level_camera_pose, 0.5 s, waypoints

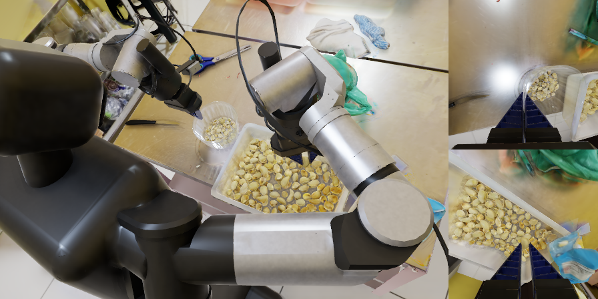R -15 712 328, 0 100 0, 99 0 12, 17. L -299 741 523, 21 98 4, 85 -16 -50, 5. Camera 814, -26 85 46, 96 29 0
R496678332500600500599500512017 L425685381521598504585484450005

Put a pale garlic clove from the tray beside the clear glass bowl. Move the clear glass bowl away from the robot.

R496678332500600500599500512000 L429685387522597504585483450000
